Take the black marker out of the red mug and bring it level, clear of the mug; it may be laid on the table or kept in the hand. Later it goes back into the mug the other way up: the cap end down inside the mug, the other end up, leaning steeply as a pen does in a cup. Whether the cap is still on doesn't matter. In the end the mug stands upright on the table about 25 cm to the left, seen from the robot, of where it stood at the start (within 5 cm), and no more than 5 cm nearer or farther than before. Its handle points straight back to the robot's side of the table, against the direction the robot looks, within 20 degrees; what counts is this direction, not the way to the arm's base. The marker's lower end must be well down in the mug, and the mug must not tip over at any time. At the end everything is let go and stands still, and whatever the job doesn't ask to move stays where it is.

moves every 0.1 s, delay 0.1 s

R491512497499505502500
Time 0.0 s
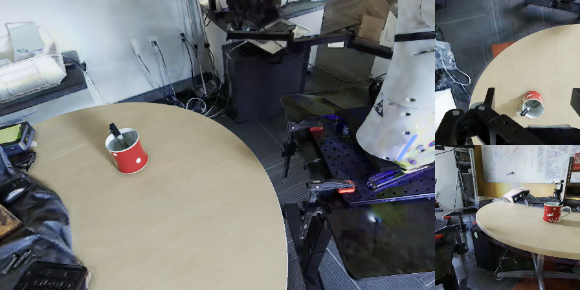C545 R484525402503598518525516405088e601464373

R482523493498510504500
R483523493498510504500
R478529491497512505492
R475532489496514506492
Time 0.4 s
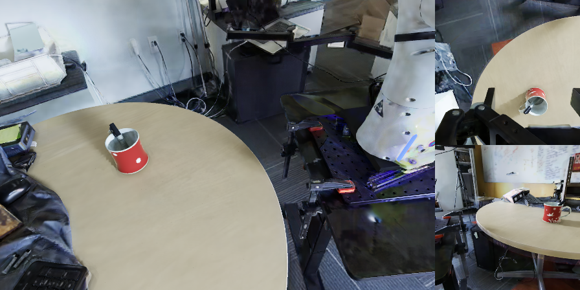C545 R481529401502599517519516403087e599464373

R473533488496515507494
R472536487496516508500
R471538487497517508500
R472536487497517508500
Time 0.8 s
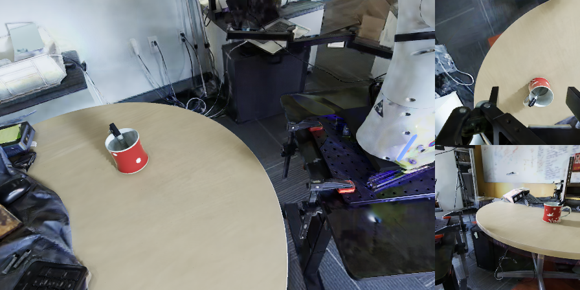C545 R474539399497599514504514401079e594464373

R472537487497517508492
R471537487497517508492
R472536487498516508493
R471537487498517508495
